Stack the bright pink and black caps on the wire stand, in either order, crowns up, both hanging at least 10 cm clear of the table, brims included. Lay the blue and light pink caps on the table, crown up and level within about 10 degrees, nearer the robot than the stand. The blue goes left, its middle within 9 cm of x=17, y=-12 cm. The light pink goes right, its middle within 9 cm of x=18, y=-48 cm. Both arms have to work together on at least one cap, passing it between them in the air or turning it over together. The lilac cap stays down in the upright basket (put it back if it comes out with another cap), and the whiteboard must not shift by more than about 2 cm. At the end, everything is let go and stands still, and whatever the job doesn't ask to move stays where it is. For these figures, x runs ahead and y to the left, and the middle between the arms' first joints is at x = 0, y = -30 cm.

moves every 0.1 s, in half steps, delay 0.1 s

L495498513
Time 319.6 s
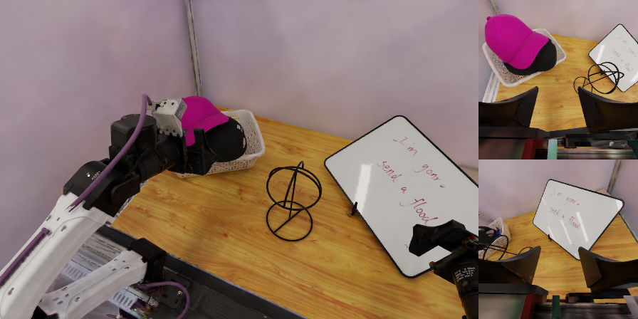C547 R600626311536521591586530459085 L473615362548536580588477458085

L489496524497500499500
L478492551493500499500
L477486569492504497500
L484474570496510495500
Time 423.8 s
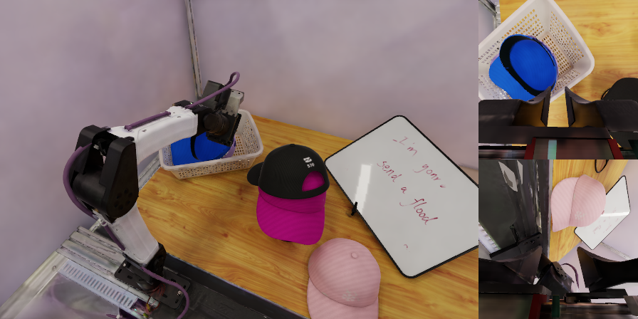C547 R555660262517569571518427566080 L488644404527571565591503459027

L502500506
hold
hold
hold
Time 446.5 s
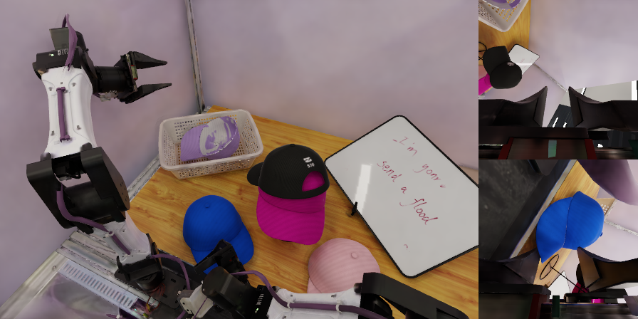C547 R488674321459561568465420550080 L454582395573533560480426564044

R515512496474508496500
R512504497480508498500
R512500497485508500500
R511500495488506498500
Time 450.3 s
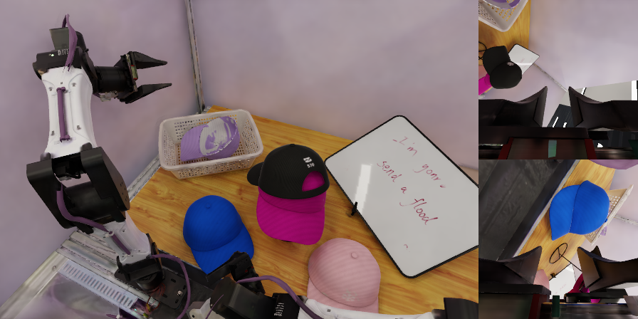C547 R498666309464569563466427560080 L454582395573533560480426564044

hold
hold
hold
hold
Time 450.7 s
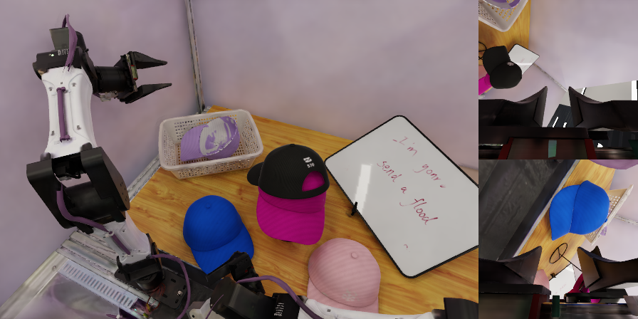C547 R498666309464569563466427560080 L454582395573533560480426564044

hold
hold
hold
hold
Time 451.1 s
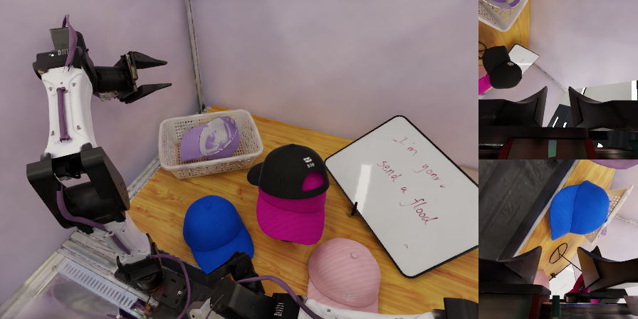C547 R498666309464569563466427560080 L454582395573533560480426564044

hold
hold
hold
hold
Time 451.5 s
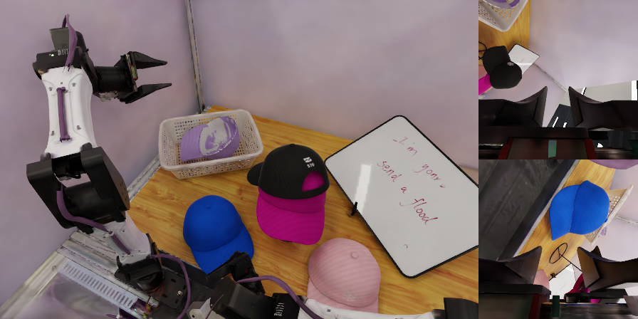C547 R498666309464569563466427560080 L454582395573533560480426564044

done
